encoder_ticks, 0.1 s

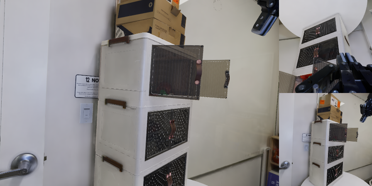R joints 2 -54 21 -151 1 128 32, 380 128 743, 53 -14 -83, 24 97 -1, 6. Camera 237 508 613, 82 -57 -3, -56 -82 6
2070,1430,2287,325,2056,3509,2417,6

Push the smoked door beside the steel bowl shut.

2066,1333,2308,244,2028,3613,2433,0
